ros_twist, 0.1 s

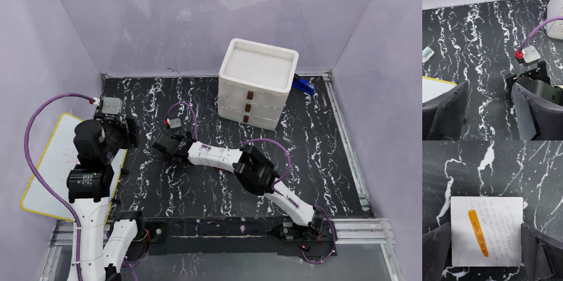R 325 171 20, 69 13 -71, 23 -97 4, 77. L 251 286 323, 94 -14 -31, -14 -99 -1, 54. Camera -178 32 975, 50 0 -87, -1 -100 -1

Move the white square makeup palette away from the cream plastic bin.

right_twist: {linear: {x: -0.004, y: 0.000, z: 0.000}, angular: {x: -0.01, y: -0.01, z: 0.04}}
right_gripper: {position: 0.062}
left_twist: {linear: {x: 0.000, y: 0.000, z: 0.000}, angular: {x: 0.00, y: 0.00, z: 0.00}}
left_gripper: {position: 0.054}
